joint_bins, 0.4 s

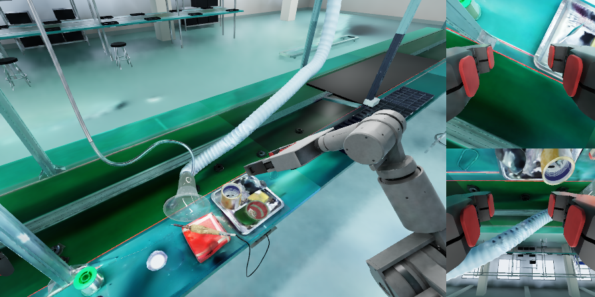R joints 148 -95 60 84 26 -92 6, 732 -145 226, 55 39 -74, -59 81 -1, 106. L joints -19 13 36 -44 64 -103 -28, 328 659 135, -21 -35 -91, -86 50 0, 106. Torso joints 592. Base. Camera 134 -1 789, 77 0 -63, 0 -100 -1

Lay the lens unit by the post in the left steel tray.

128 128 128 128 128 128 128 255 155 169 137 136 101 156 132 255 128 128 128 128
